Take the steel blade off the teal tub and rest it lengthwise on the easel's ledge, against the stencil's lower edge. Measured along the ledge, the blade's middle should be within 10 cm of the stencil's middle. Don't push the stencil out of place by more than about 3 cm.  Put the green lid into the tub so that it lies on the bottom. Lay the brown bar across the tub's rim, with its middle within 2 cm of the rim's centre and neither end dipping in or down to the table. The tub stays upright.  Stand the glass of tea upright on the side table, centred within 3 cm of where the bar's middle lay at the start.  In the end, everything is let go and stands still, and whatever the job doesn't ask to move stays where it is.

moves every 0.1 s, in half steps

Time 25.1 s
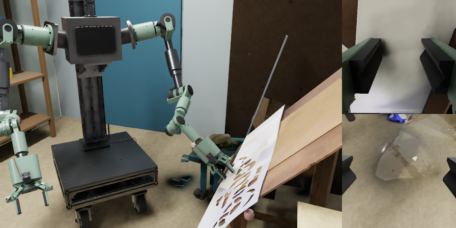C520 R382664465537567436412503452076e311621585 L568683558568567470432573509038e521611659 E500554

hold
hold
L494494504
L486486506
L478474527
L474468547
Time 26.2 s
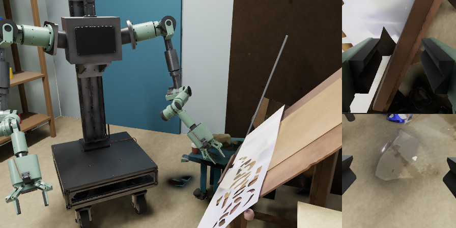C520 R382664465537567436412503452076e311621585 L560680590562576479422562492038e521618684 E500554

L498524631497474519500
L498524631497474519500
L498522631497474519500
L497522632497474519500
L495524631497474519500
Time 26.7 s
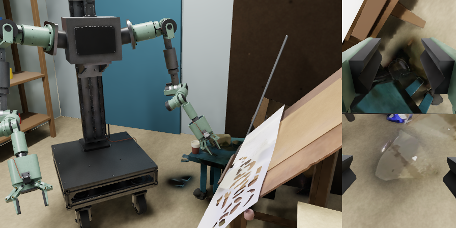C520 R382664465537567436412503452076e311621585 L559685623552585490417547471038e518619709 E500554

L496524630497474519500
L496522630497476519500
L497522632497476519500
L497522632497474519500e466476599
L496520630497474519500e464470596
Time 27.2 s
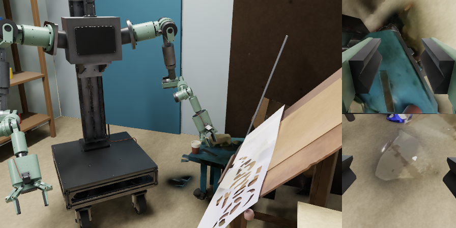C520 R382664465537567436412503452076e311621585 L560690658538592499420532450038e512613734 E500554

L496520630495474520500
L494522629495474520500
L495520631497474519500
L495520631497474519500
L496518630497474519500
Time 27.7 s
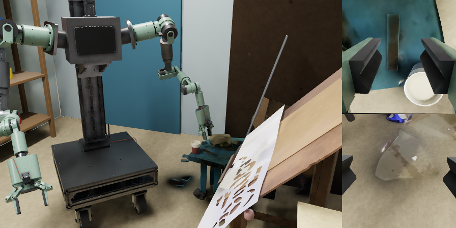C520 R382664465537567436412503452076e311621585 L557695690520598501430515431038e505601757 E500554

L496518630497474519500
L496520630497474519500
L496520625496474518500
L496518621496474518500
L497522597497480514500
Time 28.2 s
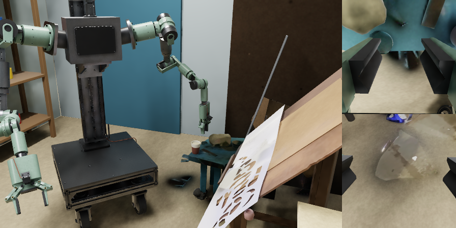C520 R382664465537567436412503452076e311621585 L556700722504600500446502416038e502588772 E500554

L499528573499484511500
L502528537499492506500
L499526511
L500514500e492512494
L501504498
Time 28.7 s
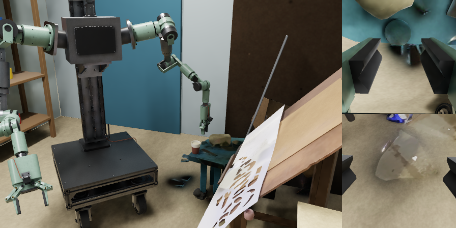C520 R382664465537567436412503452076e311621585 L557705729500600500450500413038e502587773 E500554

hold
hold
hold
L502518501500500500519
L503536504500500500519
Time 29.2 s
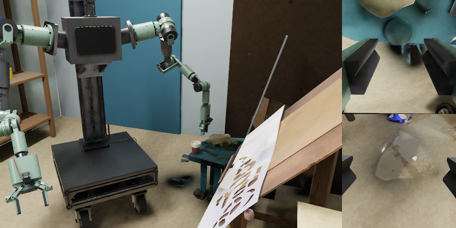C520 R382664465537567436412503452076e311621585 L557707730500600500450500413047e502588772 E500554

L503560504500500500515
L504580504
L502568501
L502548496
L499534497
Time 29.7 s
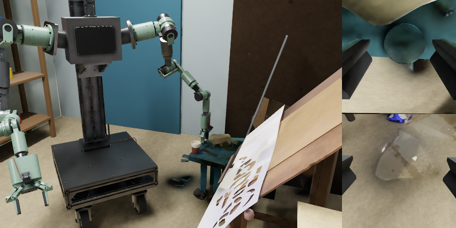C520 R382664465537567436412503452076e311621585 L558722731500600500450500413056e504594766 E500554

L499524497
L501512498
L501504498
hold
hold
L502502501501500498495
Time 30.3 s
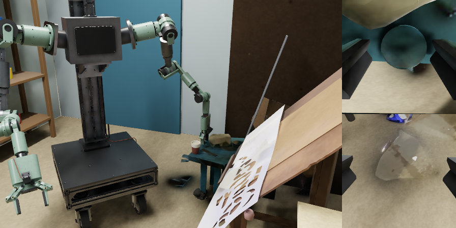C520 R382664465537567436412503452076e311621585 L558724731500600500450500413056e504596765 E500554

L500502500499500497495
L498502499500500500495
L500500500500500500490
L502500501500500500490
L499502502500500500490
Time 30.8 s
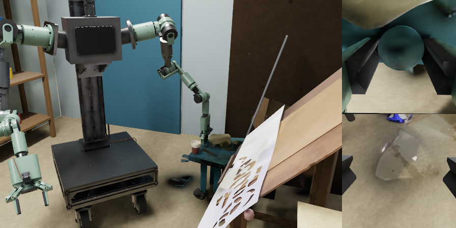C520 R382664465537567436412503452076e311621585 L558725731501600500450500413041e503596765 E500554

L500502500500500500490
L500500500500500500495
L500500500500500500490
L500502500500500500495
L500502500500500500495
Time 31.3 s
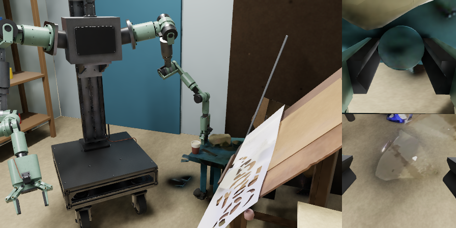C520 R382664465537567436412503452076e311621585 L558725731501600500450500413040e503596765 E500554

L500500500500500500495
L500500500500500500505
L499488497
L499472493
L496442487
L494418481
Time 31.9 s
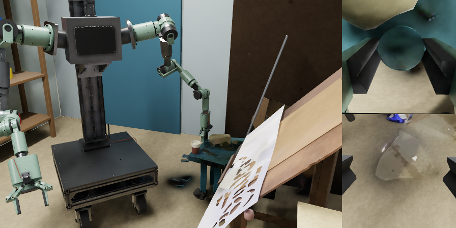C520 R382664465537567436412503452076e311621585 L557716727501600499450499413040e503593767 E500554

L507412477
L523412471
L562436461
L594460455
L618480456
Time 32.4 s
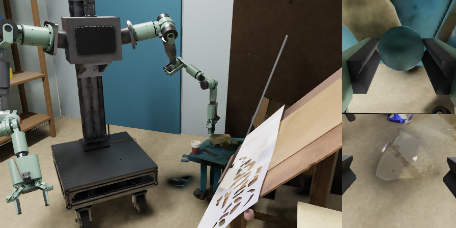C520 R383664465537567436412503452076e312621585 L571699719500600500450500413040e515590767 E500554

L627494465
L631498483
L633496497
L630510509
L623524513
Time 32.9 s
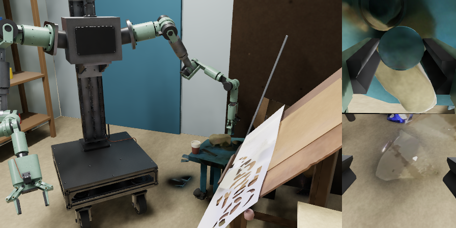C520 R383664465537567436412503452076e312621585 L603701719500600501450501414040e539591755 E500554

L579554508
L539576497
L511570496
L503552495
L500534496
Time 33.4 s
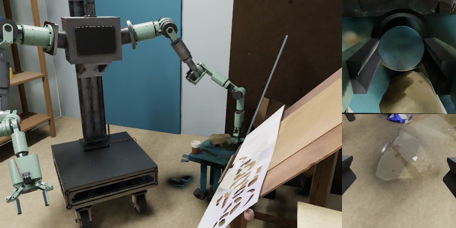C520 R383664465537567436412503452076e312621585 L613715720501600500451500413040e547595742 E500554

L499524497
L501512498
L501504498
hold
hold
hold
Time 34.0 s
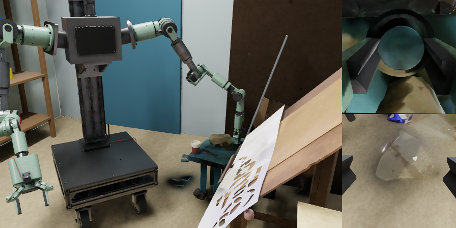C520 R383664465537567436412503452076e312621585 L613717719501600500451500413040e547596740 E500554

L500502500500500500514
L500502500500500500508
L500502500500500500506
hold
hold
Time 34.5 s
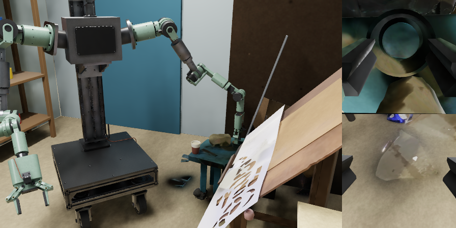C520 R383664465537567436412503452076e312621585 L613717719501600500451500413048e547596741 E500554

hold
L500486496
L501474489500504500500
L469464473500512500500
L436458459500516500500
L406466455500520500500
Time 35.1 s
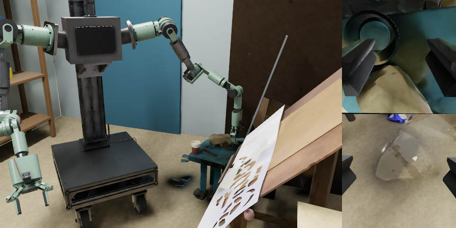C520 R383664465537567436412503452076e311621585 L605709710502600498443500418048e542595747 E500554

L391474454502520501500
L383476457502520501500
L384476460502520501500
L386478465502518501500
L386478468500518500500
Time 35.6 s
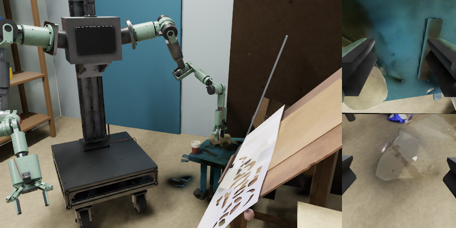C520 R382664465537567436412503452076e311621585 L575702698501600499429500430048e527596756 E500554

L407492476500514500500
L424506482500512500500
L460518491500506500500
L485524499
L498514499
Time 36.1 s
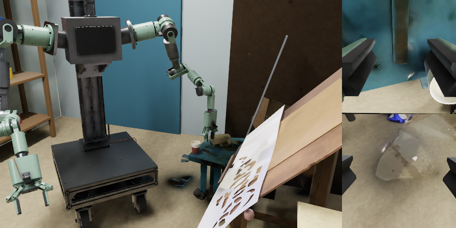C520 R382664465537567436412503452076e311621585 L561705697500600500425501434048e519598758 E500554

L501504498
hold
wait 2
L500520500
L500536500
L500562500501500503500
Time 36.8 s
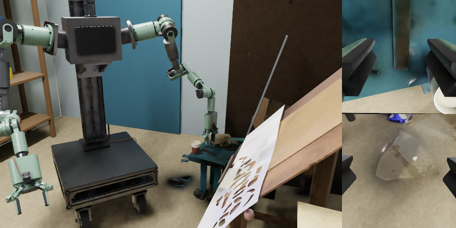C520 R383664465537567436412503452076e311621585 L562710697501600500425501434048e519599756 E500554

L502582496
L501568494
L500548496
L500534500
L500526500
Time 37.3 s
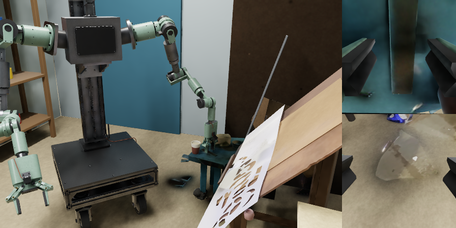C520 R383664465537567436412503452076e311621585 L563724696500600500425500434048e519604750 E500554

L500514500
L500504500
hold
hold
L498502499500498500460
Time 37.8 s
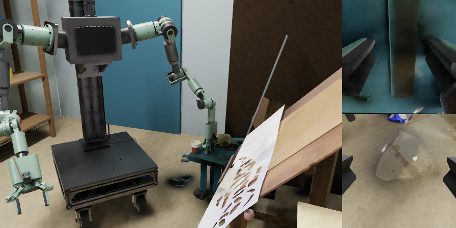C520 R383664465537567436412503452076e311621585 L563725697500600500425500434043e519604749 E500554

L498502499500498500460
L500500500500500500462
L500500500500500500475
L500502500500500500475
L500502500500500500475
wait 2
L500484500500502500490
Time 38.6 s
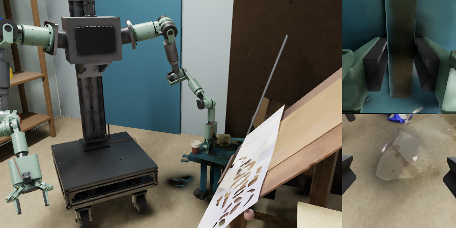C520 R383664465537567436412503452076e311621585 L562724696500600500425500434025e519604750 E500554

L500468500500504500490
L502438501500510500490
L503412504500516500490
L519406512500518500490
L536410522500520500490
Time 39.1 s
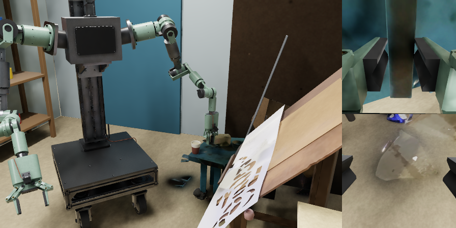C520 R382664465537567436412503452076e311621585 L564706696499600499417499444025e524596757 E500554

L574440539501522498490
L606468553501524498490
L620486555500522500490
L623494555500518500490
L623500555501518498490
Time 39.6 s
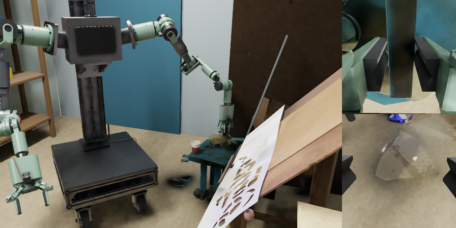C520 R383664465537567436412503452076e312621585 L591699711499600501407500463025e541584759 E500554

L622502552500520500490
L604530543498514499490
L585556531498510499490
L545566513
L513566496
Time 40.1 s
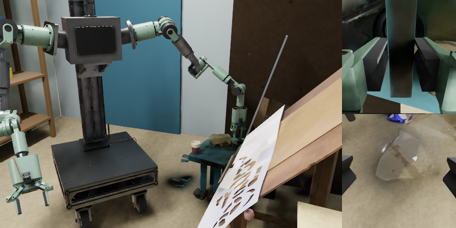C520 R383664465537567436412503452076e312621585 L613710720500600500404500473025e552585748 E500554

L501550494
L497532496
L499522497
L499518497
L499510497
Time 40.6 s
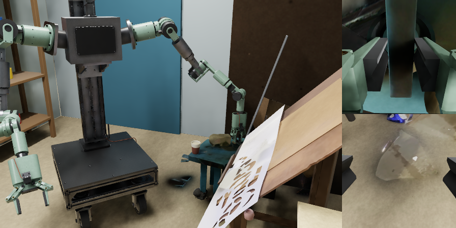C520 R383664465537567436412503452076e312621585 L613717719500600500404500473025e552590743 E500554

L499504497
hold
hold
L500500500500500500518
L500500500500500500518
L500502500500500500517
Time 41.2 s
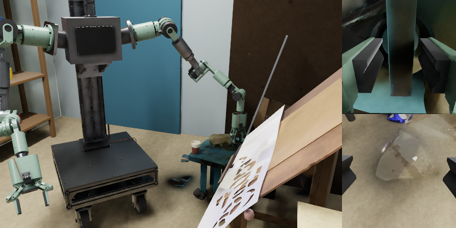C520 R383664465537567436412503452076e312621585 L613717719500600500404500473037e552590743 E500554

L502502501500500500506
hold
hold
hold
L500486500
L500470500
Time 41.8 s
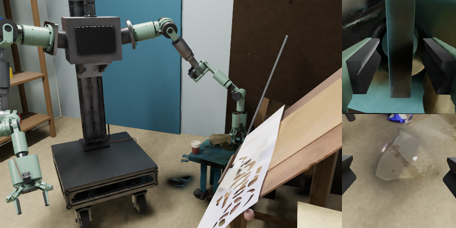C520 R383664465537567436412503452076e312621585 L612715718500600499403500474040e551589744 E500554

L491450491
L481434479
L439448470
L399466465
L381478465
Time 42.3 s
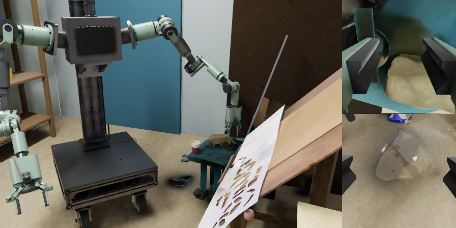C520 R382664465537567436412503452076e311621585 L598702709501600499404500473040e545584756 E500554

L381480465
L378480466
L377480468
L377482472
L377482474
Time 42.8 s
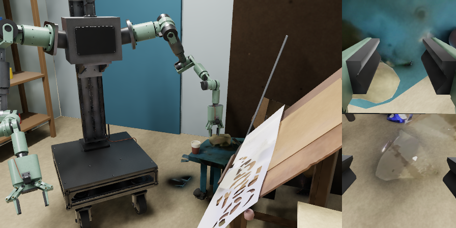C520 R382664465537567436412503452076e311621585 L566697700500600499404500473040e530586764 E500554

L380482476
L382482477
L402494482
L422508486
L459518493
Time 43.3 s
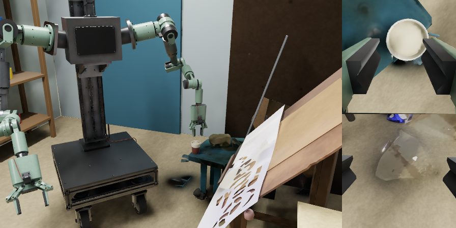C520 R382664465537567436412503452076e311621585 L541695695500600499403499474040e516591766 E500554

L486524497
L500516500
L500504500
hold
hold
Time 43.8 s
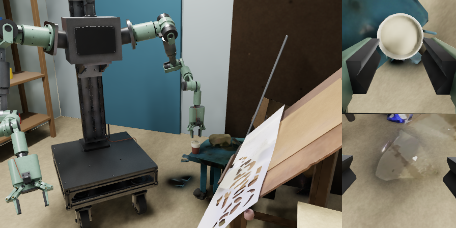C520 R382664465537567436412503452076e311621585 L539697696499600500404499473040e514592766 E500554

L501502498501500498534
L500502500501500498534
L502500501500500500526
L500502500500500500508
hold
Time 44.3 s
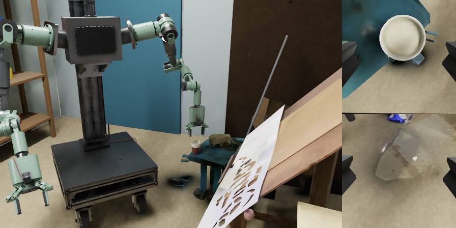C520 R382664465537567436412503452076e311621585 L540697696500600500404500474074e514592765 E500554

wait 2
L500514500
L502526501
L501548498
L502564496
L502556496
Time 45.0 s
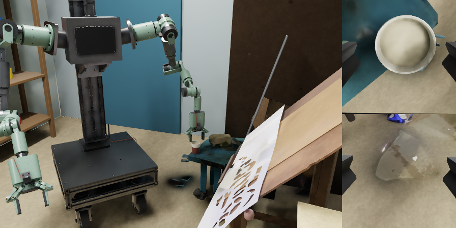C520 R382664465537567436412503452076e311621585 L541708696501600501404501473074e513595763 E500554

L501542498
L499532497
L498526499
L498514499
hold
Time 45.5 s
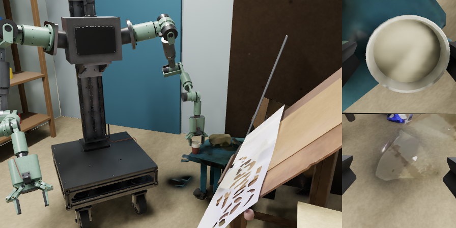C520 R382664465537567436412503452076e311621585 L541714696501600501404501473074e512597761 E500554

hold
hold
L500500500500500500495
L501500498500500500495
L500502500500500500495
L500502500500500500490
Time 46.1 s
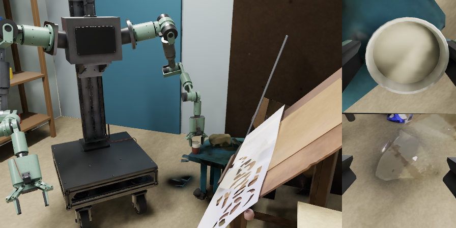C520 R382664465537567436412503452076e311621585 L541714696501600501404501473068e512597761 E500554

L500500500500500500490
L500500500500500500490
L502502501500500500490
L500502500500500500490
L500500500500500500495
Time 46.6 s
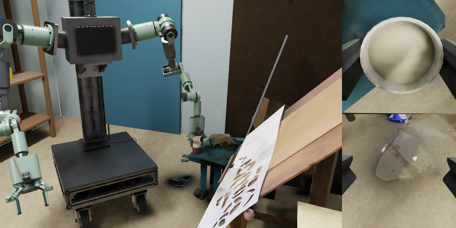C520 R382664465537567436412503452076e311621585 L541714696501600501404501473058e512597761 E500554

L500500500500500500495
L500502500500500500495
L500502500500500500505
L502490501
L503478499
L532476498
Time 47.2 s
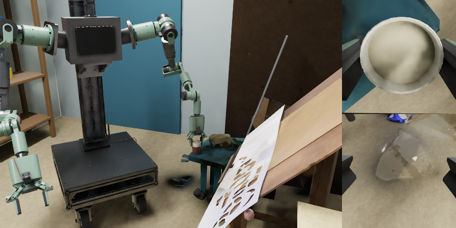C520 R382664465537567436412503452076e311621585 L541712695500600500404500474058e513597761 E500554

L560478501
L580486500
L585494500
L572504498
L555512496
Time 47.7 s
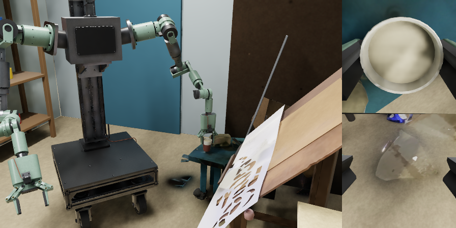C520 R382664465537567436412503452076e311621585 L559710697500600501404500474058e525594759 E500554

L529520496
L510522498
L501518498
L500514500
L500508500
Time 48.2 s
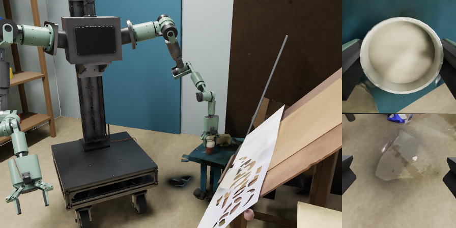C520 R382664465537567436412503452076e311621585 L563714697501600501404501473058e527596756 E500554

hold
hold
hold
L501502498500500500517
L500502500500500500517
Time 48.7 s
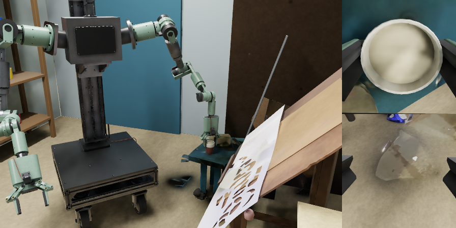C520 R382664465537567436412503452076e311621585 L563714696501600501404501473065e527596756 E500554

L498500499500500500514
L500500500500500500505
hold
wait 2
L500486500
L500472500
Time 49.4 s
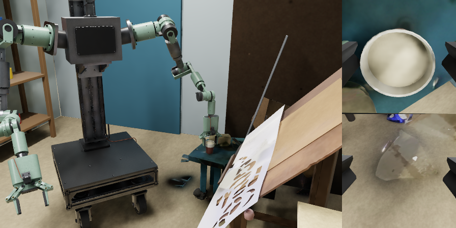C520 R382664465537567436412503452076e311621585 L562712695501600500403501474073e527595757 E500554

L500452500
L499436502
L501426503
L501422503
L501444503
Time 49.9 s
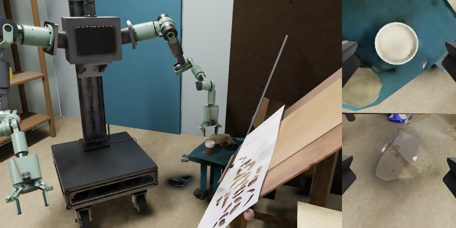C520 R382664465537567436412503452076e311621585 L562695694500600499403500474073e530589762 E500554

L501468503
L501486503
hold
hold
hold
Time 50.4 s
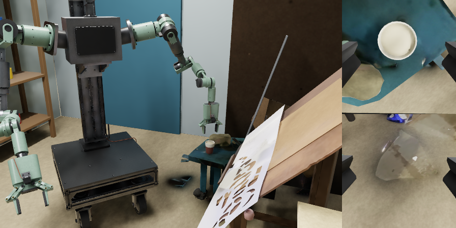C520 R382664465537567436412503452076e311621585 L562692694500600499403500474073e530587763 E500554

hold
hold
hold
hold
hold
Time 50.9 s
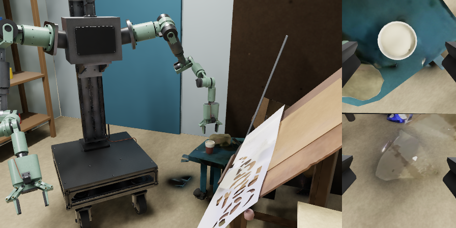C520 R382664465537567436412503452076e311621585 L562692695500600499403500474073e530587763 E500554

hold
hold
hold
hold
hold
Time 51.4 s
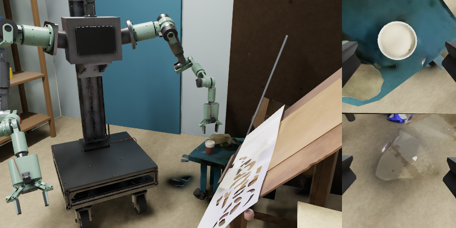C520 R382664465537567436412503452076e311621585 L562692695500600499403500474073e530587763 E500554

done
